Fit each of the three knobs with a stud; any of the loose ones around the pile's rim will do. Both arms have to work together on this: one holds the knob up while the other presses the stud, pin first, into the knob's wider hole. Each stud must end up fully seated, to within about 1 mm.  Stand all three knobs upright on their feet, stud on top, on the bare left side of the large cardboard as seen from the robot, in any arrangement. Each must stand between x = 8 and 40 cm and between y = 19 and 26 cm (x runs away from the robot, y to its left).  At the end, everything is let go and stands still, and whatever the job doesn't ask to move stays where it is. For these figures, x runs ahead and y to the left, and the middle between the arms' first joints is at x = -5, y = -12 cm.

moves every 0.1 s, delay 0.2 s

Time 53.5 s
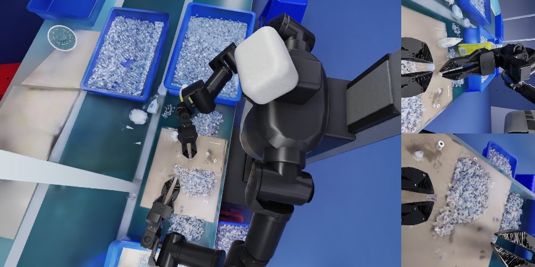C572 R484745299503579439401497490011e540694398 L470729274534528590593501464013e525680207

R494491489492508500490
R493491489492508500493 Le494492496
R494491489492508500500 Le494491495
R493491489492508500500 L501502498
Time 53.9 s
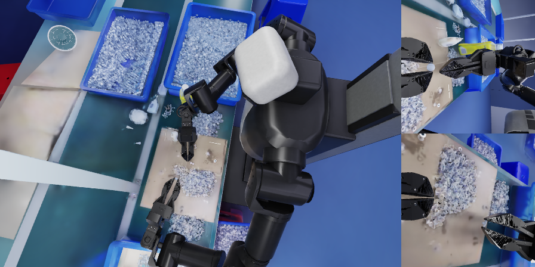C572 R481742294495572431400496502000e545697395 L470729275534527590594501465013e525679206

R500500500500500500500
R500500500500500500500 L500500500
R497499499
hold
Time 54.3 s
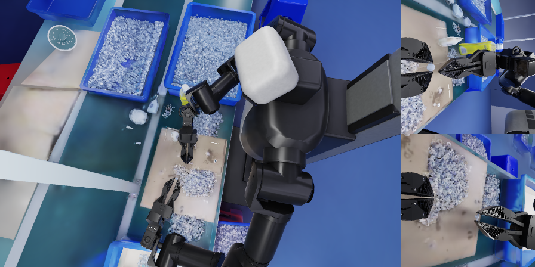C572 R480740292492569428400495507000e548699394 L470729274534528590593501464013e524678205

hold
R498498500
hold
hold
